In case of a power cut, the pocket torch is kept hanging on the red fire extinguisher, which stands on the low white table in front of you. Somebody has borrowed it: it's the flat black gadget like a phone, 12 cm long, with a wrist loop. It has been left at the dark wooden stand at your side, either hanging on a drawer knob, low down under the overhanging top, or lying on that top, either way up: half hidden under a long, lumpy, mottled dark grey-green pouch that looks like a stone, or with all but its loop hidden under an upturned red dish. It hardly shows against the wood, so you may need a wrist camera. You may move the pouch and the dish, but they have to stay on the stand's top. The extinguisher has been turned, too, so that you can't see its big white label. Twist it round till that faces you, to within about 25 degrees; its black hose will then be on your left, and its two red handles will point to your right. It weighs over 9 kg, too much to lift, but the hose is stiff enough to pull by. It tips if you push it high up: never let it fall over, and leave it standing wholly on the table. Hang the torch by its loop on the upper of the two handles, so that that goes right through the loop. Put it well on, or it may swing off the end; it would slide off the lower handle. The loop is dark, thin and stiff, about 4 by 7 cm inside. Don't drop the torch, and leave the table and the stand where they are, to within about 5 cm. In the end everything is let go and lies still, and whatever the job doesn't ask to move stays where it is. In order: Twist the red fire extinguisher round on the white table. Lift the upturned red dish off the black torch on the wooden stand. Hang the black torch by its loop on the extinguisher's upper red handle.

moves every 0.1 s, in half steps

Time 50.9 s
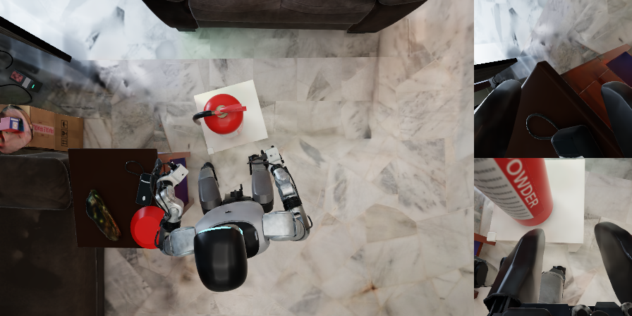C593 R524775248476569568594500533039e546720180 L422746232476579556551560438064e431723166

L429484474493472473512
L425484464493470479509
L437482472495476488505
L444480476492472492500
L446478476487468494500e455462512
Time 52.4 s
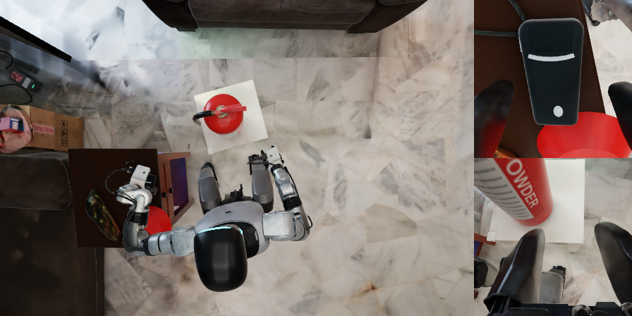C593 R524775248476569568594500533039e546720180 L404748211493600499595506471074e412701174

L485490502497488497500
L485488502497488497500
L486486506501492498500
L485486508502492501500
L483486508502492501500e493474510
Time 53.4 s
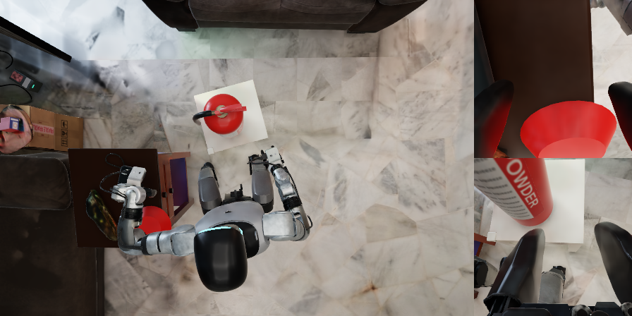C593 R524775248476569568594500533039e546720180 L403749207503599487598495482074e411697177

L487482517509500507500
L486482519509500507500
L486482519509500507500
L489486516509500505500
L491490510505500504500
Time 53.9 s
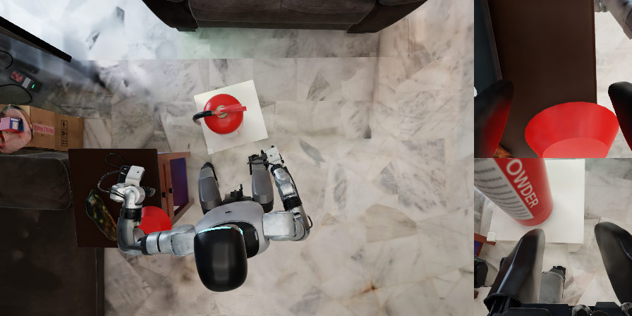C593 R524775248476569568594500533039e546720180 L402748208501600490598497482074e410696177

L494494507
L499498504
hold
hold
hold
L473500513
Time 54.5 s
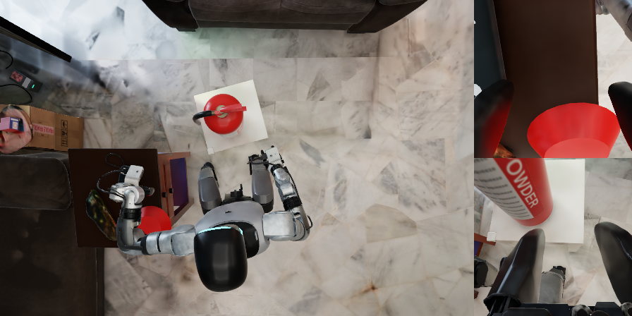C593 R524775248476569568594500533039e546720180 L401747210500600491598498482074e410696178

L447502526500504500500
L453504520
L457508513494502498500
L460508516495502496500e499488533
L455508519496502499500e500488537
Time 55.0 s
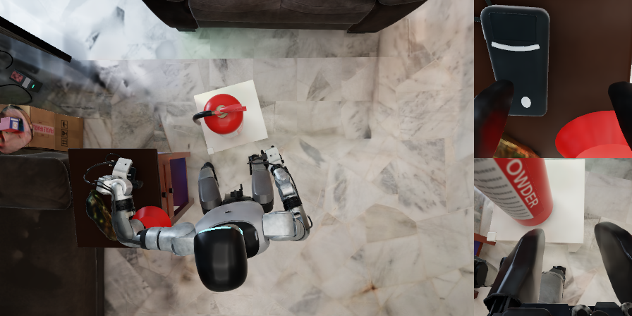C593 R524775248476569568594500533039e546720180 L390746217499600492598500479074e410695184

L477512502495502496500
L482512499495502496500
L484508506
L480504511
L482504505
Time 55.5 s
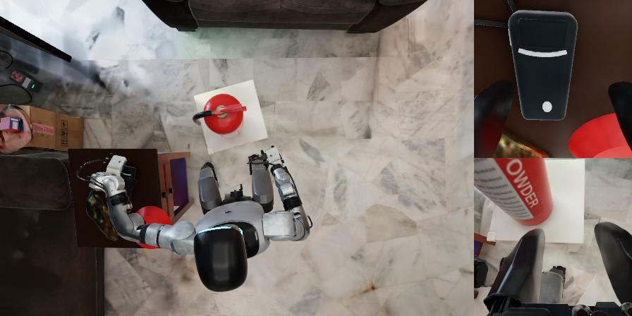C593 R524775248476569568594500533039e546720180 L385747218499600491598499478074e410694189

L484504504
L488504505e501490517
L490504506e501490517
L495504505499502498500
L491506502
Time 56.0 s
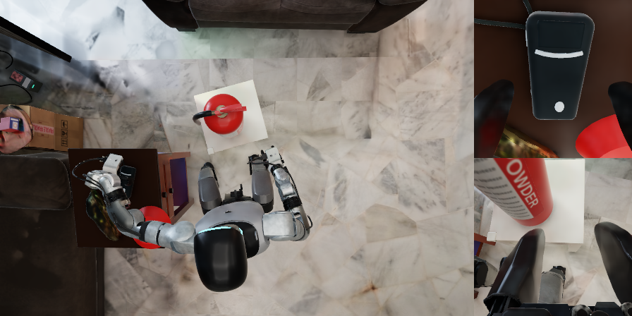C593 R524775248476569568594500533039e546720180 L382747219499600490597499478074e411694193

L496504505
L497504503
hold
L501502502
L503500503
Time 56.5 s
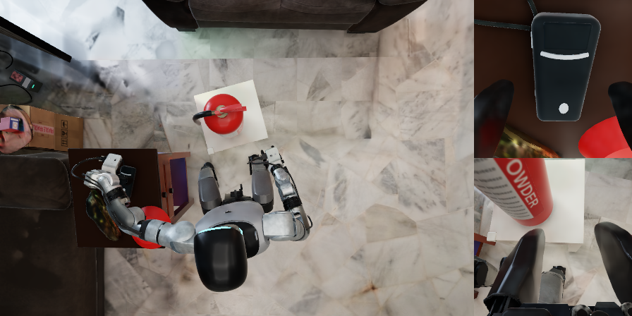C593 R524775248476569568594500533039e546720180 L381748219499599490597499478074e411694194

L503500505
L503500503
hold
hold
hold
L504528501500498500500
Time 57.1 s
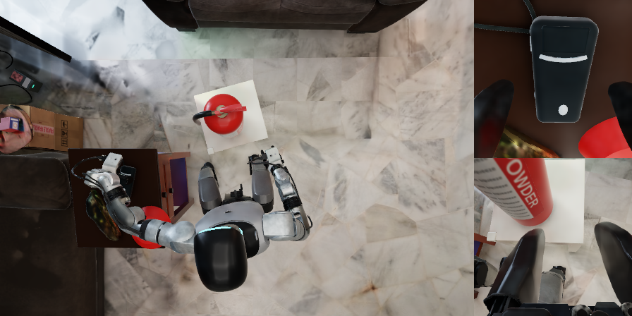C593 R524775248476569568594500533039e546720180 L381748220499599490597498477074e412694195

L505556505502496501500
L501566502502494501500
L498558499
L497534497502498501460
L497516497502498501460
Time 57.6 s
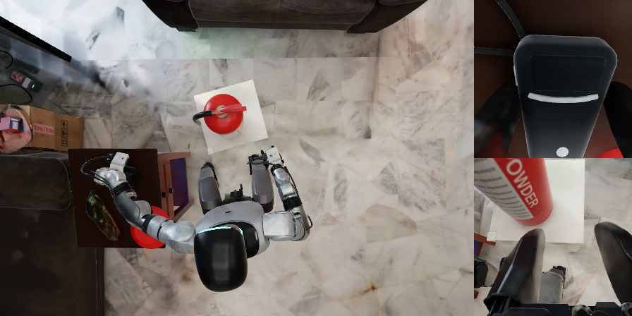C593 R524775248476569568594500533039e546720180 L382759220499599490598498478059e414700198

L498504499502500501460
L500502500501498498460
L500502500501500498460
L501502498500500500460
L502478499
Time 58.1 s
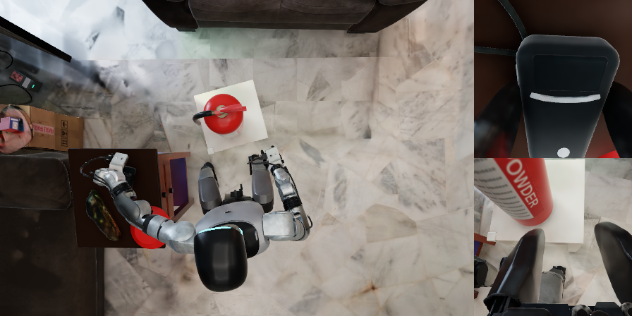C593 R524775248476569568594500533039e546720180 L381759220499600491598499479057e414699198

L502452499
L501434502
L501428502
L501452504
L498476501
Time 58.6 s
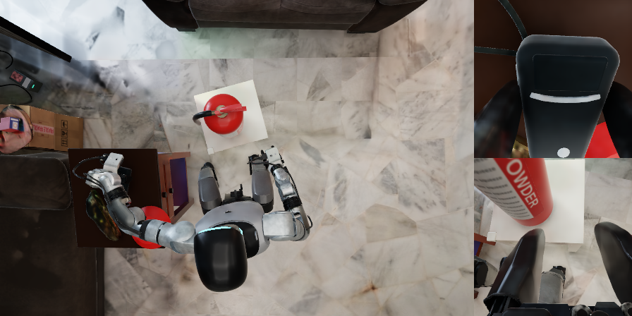C593 R524775248476569568594500533039e546720180 L382749220500600490598498478057e411694194

L498490501
L495492503
L493492502
L492492500
L496494501
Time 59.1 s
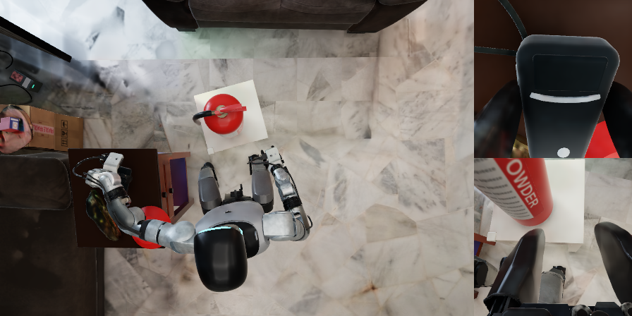C593 R524775248476569568594500533039e546720180 L382748220500600490597498478057e411694194

L498496501
L498496501
hold
hold
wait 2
L526492510507502491490
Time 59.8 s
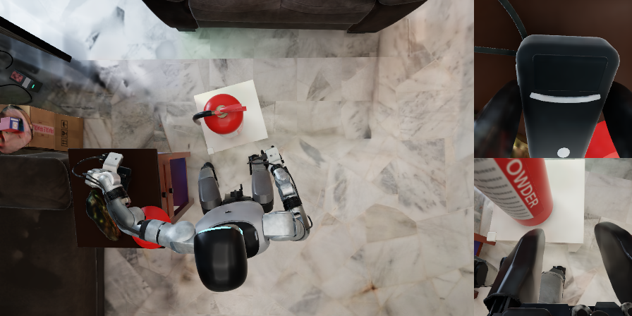C593 R524775248476569568594500533039e546720180 L382747220499600491598499478057e411694194

L555486518511506484490
L581482529515510475490
L568488525512508480490
L566488525512508480490
L572486525512508479490
